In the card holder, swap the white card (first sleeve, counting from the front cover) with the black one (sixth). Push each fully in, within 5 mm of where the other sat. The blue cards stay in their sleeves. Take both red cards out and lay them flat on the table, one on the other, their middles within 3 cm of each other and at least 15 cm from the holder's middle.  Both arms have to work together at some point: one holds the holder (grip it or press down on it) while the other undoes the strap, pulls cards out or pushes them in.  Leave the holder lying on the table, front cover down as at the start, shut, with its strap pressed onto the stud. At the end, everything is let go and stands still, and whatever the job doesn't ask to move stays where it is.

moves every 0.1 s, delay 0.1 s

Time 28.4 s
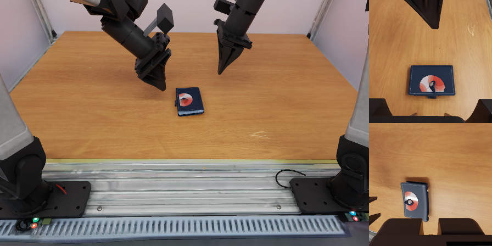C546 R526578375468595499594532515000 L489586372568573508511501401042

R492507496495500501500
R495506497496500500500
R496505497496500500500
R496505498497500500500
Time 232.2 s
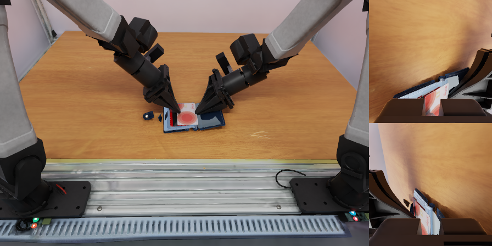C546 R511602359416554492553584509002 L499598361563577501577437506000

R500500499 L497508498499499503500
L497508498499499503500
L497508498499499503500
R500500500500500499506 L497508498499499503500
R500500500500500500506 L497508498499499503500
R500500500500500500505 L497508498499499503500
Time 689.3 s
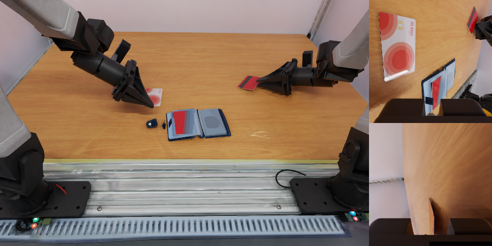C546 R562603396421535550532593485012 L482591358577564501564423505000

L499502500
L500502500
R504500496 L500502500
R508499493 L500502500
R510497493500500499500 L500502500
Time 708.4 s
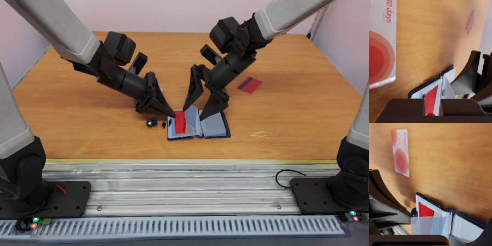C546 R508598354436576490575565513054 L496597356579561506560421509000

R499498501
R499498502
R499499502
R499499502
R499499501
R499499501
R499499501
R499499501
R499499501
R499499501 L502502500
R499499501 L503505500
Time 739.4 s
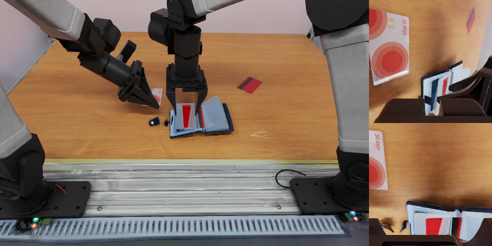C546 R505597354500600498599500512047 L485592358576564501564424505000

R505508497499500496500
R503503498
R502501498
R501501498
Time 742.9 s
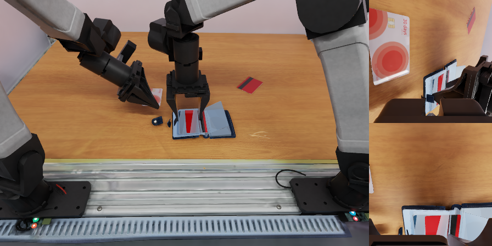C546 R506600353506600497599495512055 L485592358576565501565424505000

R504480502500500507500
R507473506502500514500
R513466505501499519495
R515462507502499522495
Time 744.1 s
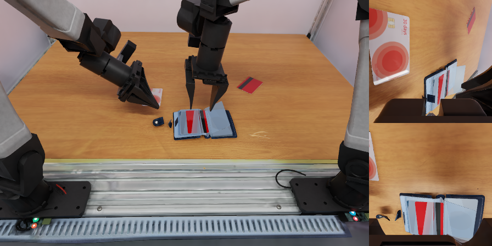C546 R514591354487599495598514511048 L485592358576565501565424505000

R498497502
R498499502
R499499501
hold
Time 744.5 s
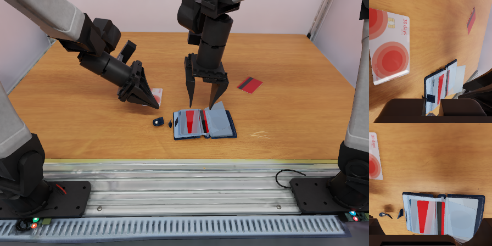C546 R513590354486599496598515512048 L485592358576565501565424505000

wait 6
R506499501500500507492 L500500500500500500490
R512499501500500513492
R521499497497499516486
R525501495495499516500
R523503493494497517486
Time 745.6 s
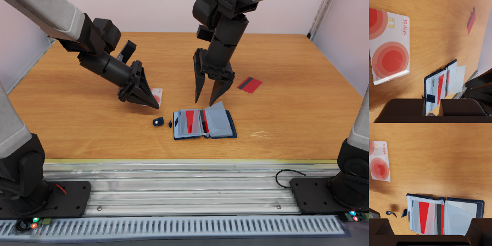C546 R516588356471596500595529511031 L485592358576565501565424505000

R521503491494496518500
R520502491495496519485 L511503499500499499500
R519501490495496520495 L521506498500499497500
R512504490495496522495 L528511494498499496500
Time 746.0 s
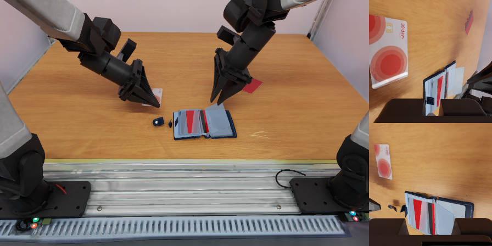C546 R524589357453588498588547510013 L487591360577563504563423502000

R504507490495496524505 L530517483492499497500
R500509488495496524500 L523520482489498499500
R499509486493496525500 L517520484489498501500
R499509486493496525500 L513519488491498502500
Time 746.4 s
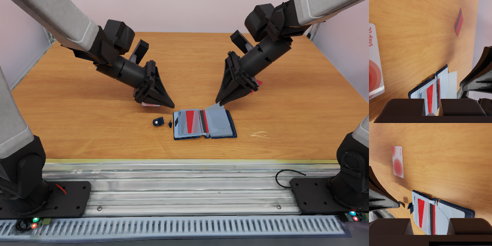C546 R525591358432574498573567513012 L496593359581559505559419499000

R500511486492497525500 L513518489492498502500
R500518484490497519500 L509518489493498502500
R499522483488497512500 L504518490493499503500
R498523485489498509500 L501518490493499503500
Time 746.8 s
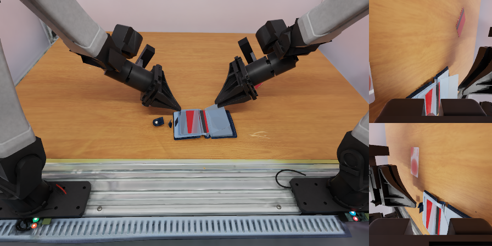C546 R524593358417555498554582515012 L499595359581559505559419501000

R498523488490499507500 L501517490494499502500
R501520487489500504500 L502515490495500501500
R502518488489501501500 L501515489494500502500
R502516490491501500500 L501516489494500502500
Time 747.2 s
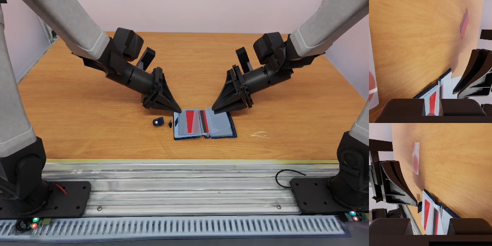C546 R522597357413549495547587516012 L500597360580559505559420502000

R503515492491501499500 L502516490495500502500
R503515490490501499500 L502516490495500502500
R503513491491501499500 L503514489495500502500
R503513491491501499500 L505513489495500502500
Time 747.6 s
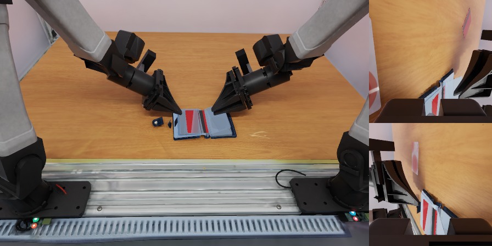C546 R522598357412548495547587515012 L500598360580560505560420502000

R503513491491501499500 L506513489495500502500
R503513491491501499500 L507513489494500502500
R503511491493501498500 L505513490494500502500
R502507493495500499500 L503513490495500502500
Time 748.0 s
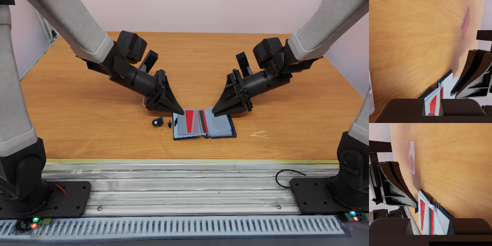C546 R523600356412548493547588511012 L502599359580559505559419503000

R501502498 L502510492496500502500
L502510492496501502500
L502510492496501502500
L502510492496501502500
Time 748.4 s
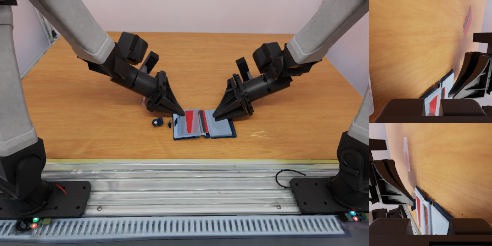C546 R523601354413548492547588508012 L502599359580559505559420503000

L502510492496501502500
R499499502 L501510492497501502500
R499499502 L500510492498501502500
R499499502 L499510493498501503500
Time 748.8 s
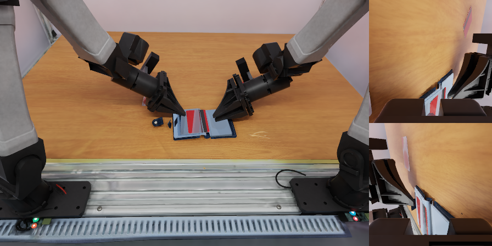C546 R523601354413548491548588508012 L503599359581559504559419505000

R499499502 L498510492498501503500
R500499502 L498510493498501503500
R500499502 L498510493498501503500
R499499502 L498510493498501503500
R499499502 L498510493498501503500
R499499502 L500510493498501503500
R500499502 L502510493498501503500
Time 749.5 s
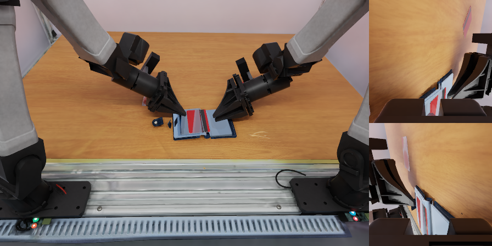C546 R523601354413548491548588508012 L503599359581559504558419505000

L503510493498500503500
L503510493498500503500
L501510493498500503500
L499510493497500503500
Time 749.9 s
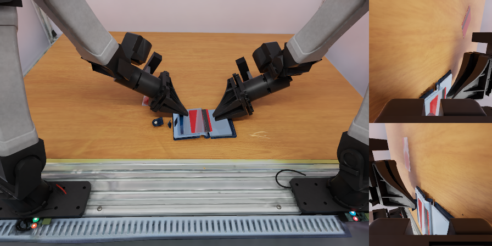C546 R523601354413548492547588508012 L505599359581558504558419504000

L498510493497500503500
L497510493498501503500
L497510494498501503500
L497510494498501503500
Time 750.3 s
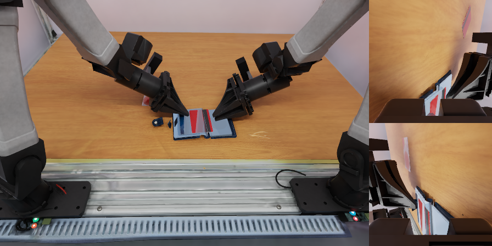C546 R523601354413548492547588508012 L505599359581558504558419505000

L497510494498501503500
L497510493498501503500
L497510494498500503500
L497510494498500503500
L497510493498500503500
L497510493498500503500
L497510493498500503500
L497510494498500503500
L497510494498500503500
R498501500 L497510494498500503500
R497503500 L497510493498501503500
R497503500 L497510494498501503500
R498503500 L497510494498500503500
R496503499 L496510494498500503500
R493503499 L496509493498500503500
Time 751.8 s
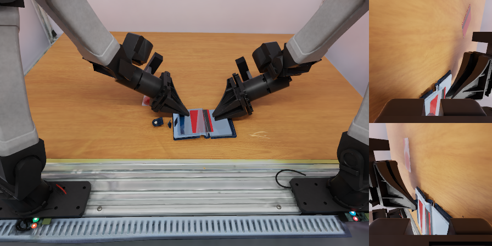C546 R523601355413548492547588509012 L505599359581558503558419505000

R491503498 L496509493498501503500
R491503498 L496509493498501503500
R492504498497502498500 L496509494499501503500
R493504498497502498500 L497509494499500503500
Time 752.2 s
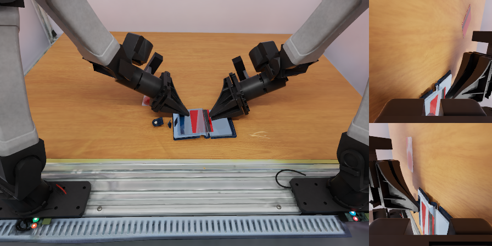C546 R520601355412547492546588511012 L505599359581558503558419505000

R493505498498502498500 L497509494499500503500
R492505497 L496509493498501503500
R494504496498501498500 L496509493498501503500
R496503495497501499500 L496509493498501503500
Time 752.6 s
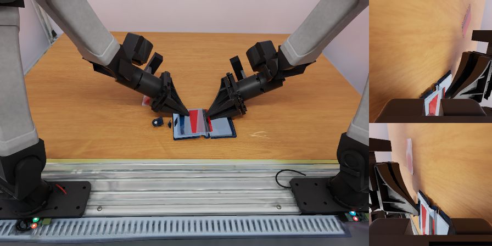C546 R519602355413548493547588511012 L505599359581558503558419505000

R497502495497501499500 L497509494499501503500
R498502495497501500500 L497508494499501503500
R498502495497501500500 L497509494499501503500
R498502495 L497508494499501503500
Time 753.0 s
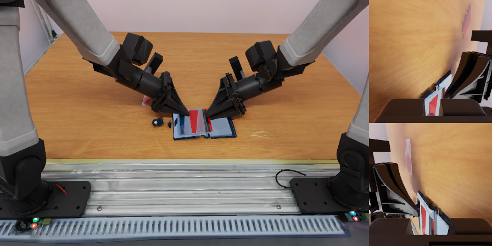C546 R518602355413548493548587510012 L505599359581558503558419505000

R499502495 L497508494499501503500
R500502495 L497508494499501503500
R500502495 L497508494
R500502495 L497508494
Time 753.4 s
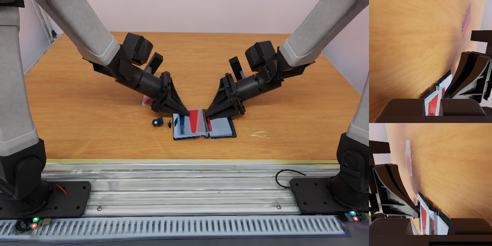C546 R518602355413548494548587509012 L505599359581558503558419505000

R500502495 L497508494499501503500
R500501495 L497508494499501503500
R500501496 L497508494
R501501497 L497508494
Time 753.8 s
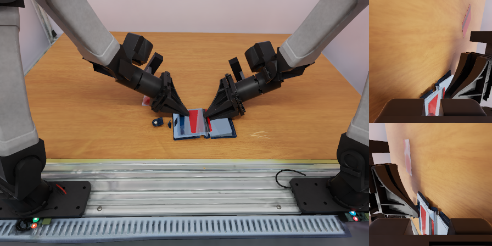C546 R518602355413548494548587509012 L505599359581558503558419505000

R501501497 L497508494
R501501498 L497508494
R501501498 L497508494
R501501498 L497508494
R501501498 L497508494
L497508494
L497508494
L497508494
L497508494
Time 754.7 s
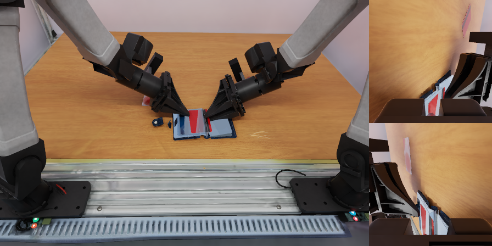C546 R518602354413548493547588508012 L505599359581558503558419505000

L497508494
L497508494
L496508494
R500500501500500499495 L497506495
R500500501500500499495 L497503496500500502500
R500499503501500500493 L498501497502500501500
R499497504 L498499498
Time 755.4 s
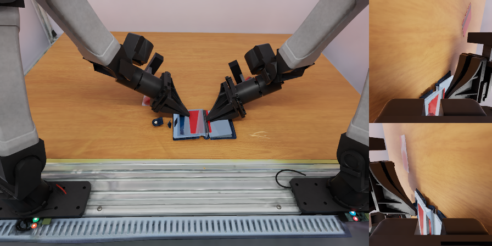C546 R518603353413549492548587507003 L505599359581558503558419505000

R499497504 L496497497
R499497504 L495494497500500502500
R499497504 L494492497
R499497504 L493490499500500502500
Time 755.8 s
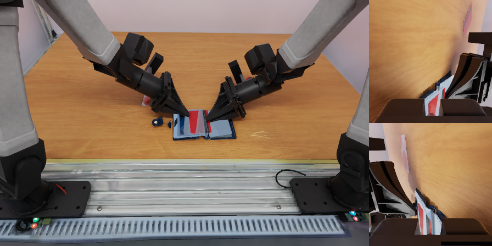C546 R518603353413549491548587507003 L505599358580559502559420506000

R499496504 L495490501
R500494504502500502497 L496490504503500500500
R501492504502500503497 L497490505504500499500
R502489504501500504497 L498490505504500499500
